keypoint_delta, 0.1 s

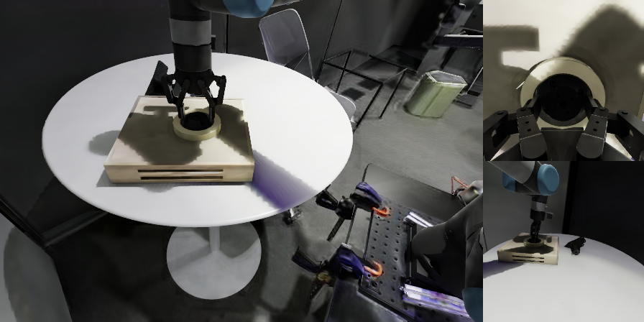R -84 301 470, 1 99 -10, 100 0 8, 54. Camera 388, 5 69 73, 100 -7 0

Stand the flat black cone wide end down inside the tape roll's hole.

R502499484536501530456502523
